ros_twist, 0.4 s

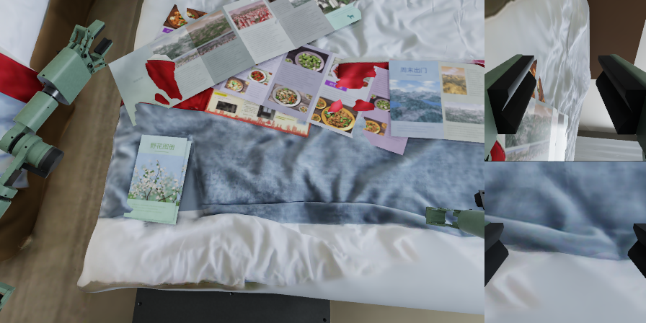R 399 -460 82, 25 -1 -97, -2 -100 1, 75. L 795 352 112, 93 -31 -17, 15 -11 98, 43. Camera 302 -70 734, 27 7 -96, 7 -100 -6

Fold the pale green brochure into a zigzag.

right_twist: {linear: {x: 0.000, y: 0.000, z: 0.000}, angular: {x: 0.00, y: 0.00, z: 0.00}}
right_gripper: {position: 0.075}
left_twist: {linear: {x: -0.076, y: 0.128, z: -0.191}, angular: {x: -0.01, y: -0.27, z: 0.33}}
left_gripper: {position: 0.044}
